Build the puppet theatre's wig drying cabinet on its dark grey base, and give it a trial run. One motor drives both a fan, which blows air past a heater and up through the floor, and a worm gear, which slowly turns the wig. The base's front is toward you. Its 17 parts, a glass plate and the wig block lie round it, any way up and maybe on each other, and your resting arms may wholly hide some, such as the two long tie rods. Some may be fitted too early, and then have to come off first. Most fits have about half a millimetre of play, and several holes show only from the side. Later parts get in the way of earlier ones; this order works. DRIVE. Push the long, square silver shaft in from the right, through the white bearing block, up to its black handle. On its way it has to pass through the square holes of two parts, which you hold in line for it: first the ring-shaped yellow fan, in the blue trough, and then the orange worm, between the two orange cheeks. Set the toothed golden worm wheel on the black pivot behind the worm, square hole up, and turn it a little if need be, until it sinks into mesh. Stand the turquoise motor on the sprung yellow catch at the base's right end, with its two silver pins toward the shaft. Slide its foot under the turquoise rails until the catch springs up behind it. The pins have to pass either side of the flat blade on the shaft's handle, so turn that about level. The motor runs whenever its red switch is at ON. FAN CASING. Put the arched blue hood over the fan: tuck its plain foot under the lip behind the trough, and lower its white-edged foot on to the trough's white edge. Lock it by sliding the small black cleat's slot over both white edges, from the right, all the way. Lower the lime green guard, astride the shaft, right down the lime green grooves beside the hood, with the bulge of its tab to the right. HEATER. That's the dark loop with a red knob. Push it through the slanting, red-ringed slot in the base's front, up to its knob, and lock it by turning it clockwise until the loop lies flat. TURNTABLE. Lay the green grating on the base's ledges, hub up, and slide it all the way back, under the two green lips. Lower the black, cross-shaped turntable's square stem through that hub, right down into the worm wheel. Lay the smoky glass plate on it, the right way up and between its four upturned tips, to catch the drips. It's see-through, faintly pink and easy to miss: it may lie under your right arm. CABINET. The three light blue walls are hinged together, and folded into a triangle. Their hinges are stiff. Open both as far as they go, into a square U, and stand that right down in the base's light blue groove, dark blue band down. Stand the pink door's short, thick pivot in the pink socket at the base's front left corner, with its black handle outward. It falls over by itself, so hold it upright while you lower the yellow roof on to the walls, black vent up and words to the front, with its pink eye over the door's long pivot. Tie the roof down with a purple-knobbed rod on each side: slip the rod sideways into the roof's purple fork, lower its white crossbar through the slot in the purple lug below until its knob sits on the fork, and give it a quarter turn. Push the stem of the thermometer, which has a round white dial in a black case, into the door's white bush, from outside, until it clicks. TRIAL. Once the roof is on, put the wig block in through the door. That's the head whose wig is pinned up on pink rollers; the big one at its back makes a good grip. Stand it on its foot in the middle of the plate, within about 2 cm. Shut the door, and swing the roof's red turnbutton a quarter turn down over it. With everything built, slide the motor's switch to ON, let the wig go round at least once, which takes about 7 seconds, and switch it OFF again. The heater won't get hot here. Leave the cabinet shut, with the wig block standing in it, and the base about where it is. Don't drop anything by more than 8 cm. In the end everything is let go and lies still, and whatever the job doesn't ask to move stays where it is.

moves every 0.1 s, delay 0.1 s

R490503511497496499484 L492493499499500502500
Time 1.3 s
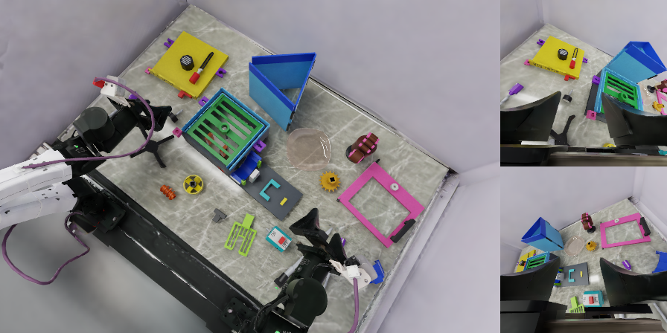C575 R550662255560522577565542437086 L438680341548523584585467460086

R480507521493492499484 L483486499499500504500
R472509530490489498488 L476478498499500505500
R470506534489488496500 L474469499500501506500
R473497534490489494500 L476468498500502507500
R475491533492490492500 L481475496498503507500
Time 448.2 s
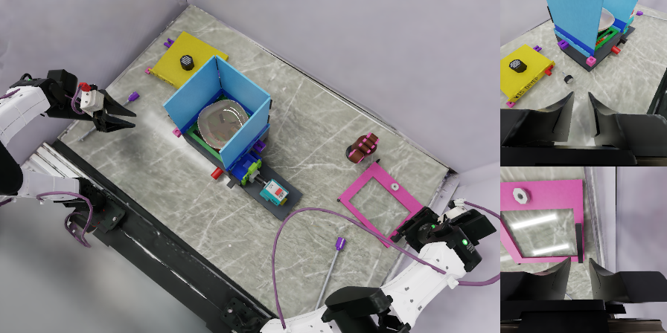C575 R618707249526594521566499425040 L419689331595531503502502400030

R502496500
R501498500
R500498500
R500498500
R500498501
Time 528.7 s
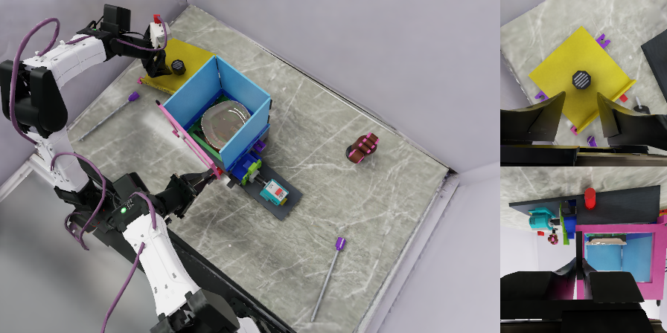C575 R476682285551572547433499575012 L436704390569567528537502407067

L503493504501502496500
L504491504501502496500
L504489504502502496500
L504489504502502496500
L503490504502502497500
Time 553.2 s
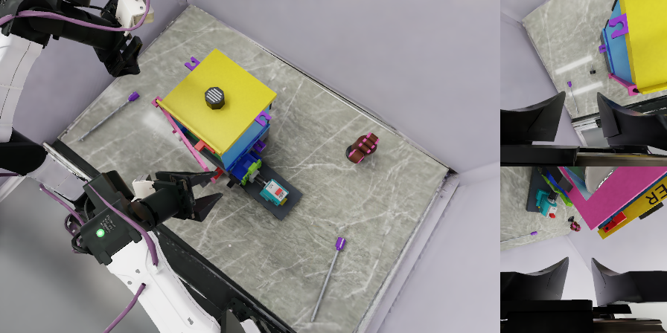C575 R486647275555565552487445582049 L433645352541585534549511413068

R531500490506515510500 L476536515493496511500
R524500492505512508500 L480527514495497508500
R524500492505512509500 L481528512495497509500
R524502491505513509500 L481528512495497508500
R527503490505515510500 L478534513493496510500
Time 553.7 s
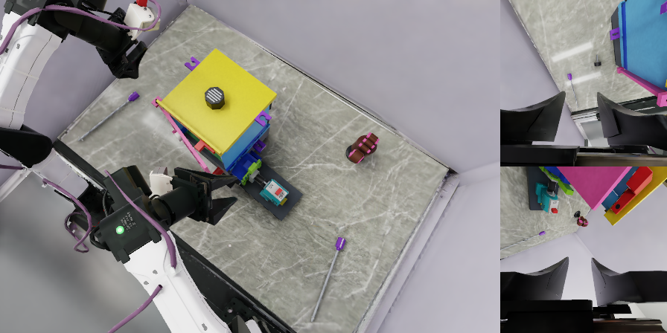C575 R495646273558566548503440580049 L427657355529592526552508415068

R522502492505512509500 L482527512494497508500
R524501492505512509500 L482529512494497508500
R523502491505512510500 L481530511494498509500
R527502490506514511500 L477534511492497510500
R521502492505512509500 L481527511494497508500
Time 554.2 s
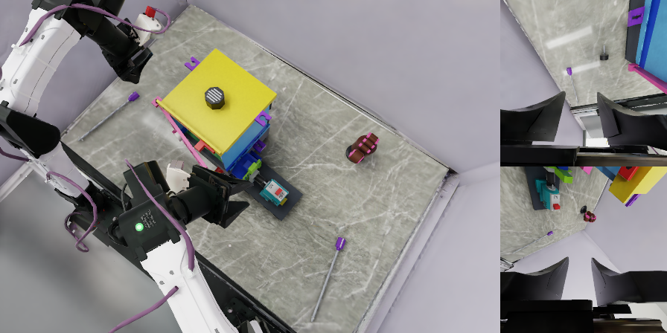C575 R503646270559569542520437575049 L422670359517597517556505417068

R522502492505512509500 L480529510493497508500
R521503492505512509500 L479530509493497509500
R525503491506514510500 L477535510491496510500
R520502492505511509500 L480528508493497508500
R522502492506512509500 L479529508492497509500
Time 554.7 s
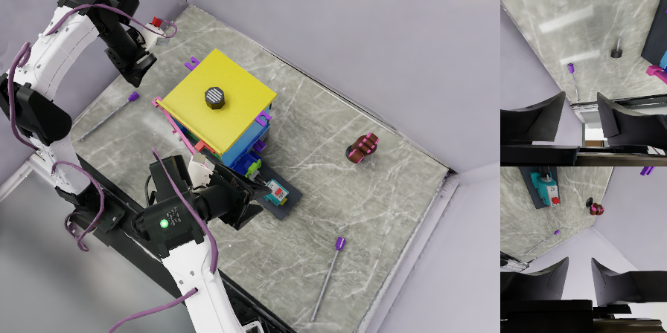C575 R512646267560572536537436568049 L416683363505600506560502420068

R521502492506512510500 L479527508493497509500
R525503492506514510500 L477531510491496510500
R531503490507518512500 L475536513490495511500
R534502490509520513500 L474535514491494512500
R526501492508515511500 L479522510494495509500
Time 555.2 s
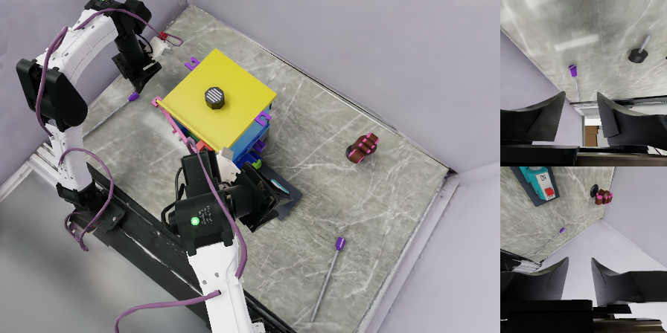C575 R522647264559576528554437556049 L411699366493599493563499422068

R527499492510516512500 L481514508495496508500
R529498492511517513500 L483509507496496507500
R534501491511521515500 L487502506498496505500
R539504491511523516500 L488499501498497503500
R536512492509523516500 L491494498499498502500
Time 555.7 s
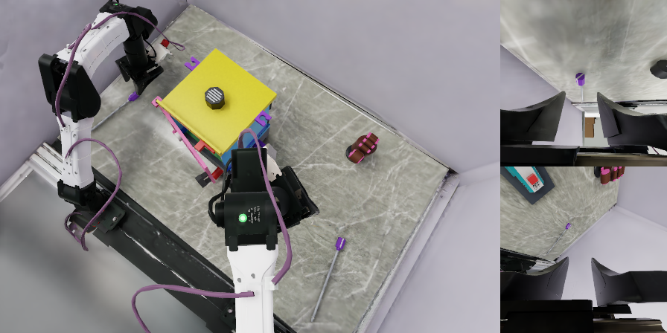C575 R535648259555581518573442536049 L406709370485598486566499425068

R533520493507521517500 L493490499
R520518499506514513500 L493490499
R517527503503513513500 L493491499
R517534505501512513500 L494491500
R517537506500512513500 L496491501
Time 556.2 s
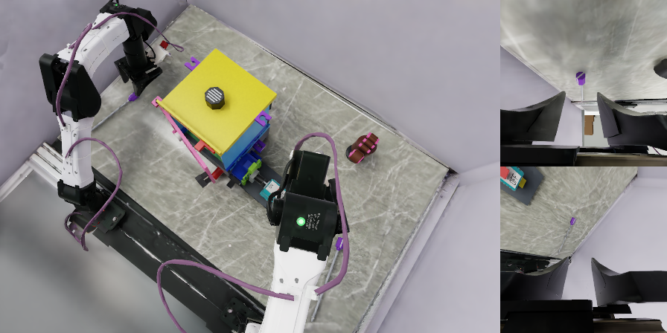C575 R547652253546588509587453514049 L405709369483597484566499425068

R521544503499513514500 L498492501
R521546503499513513500 L501494501
R518546504499512513500 L501495501
R520548505499513513500 L501496501
R521549505499513514500 L501496501
